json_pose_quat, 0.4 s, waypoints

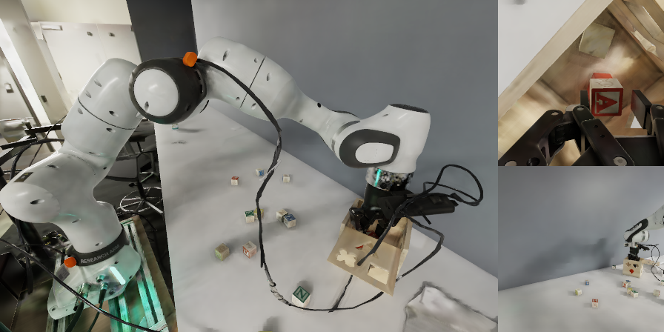R 602 -436 81, 1 0 -100, -86 51 0, 46. Camera 99 -579 513, 52 73 -45, 80 -59 -4
{"arm": {"position": [0.602, -0.436, 0.081], "rotation": [0.003, -0.494, 0.869, -0.001], "gripper": 0.046}}

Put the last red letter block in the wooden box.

{"arm": {"position": [0.601, -0.433, 0.161], "rotation": [0.001, -0.495, 0.869, -0.001]}}
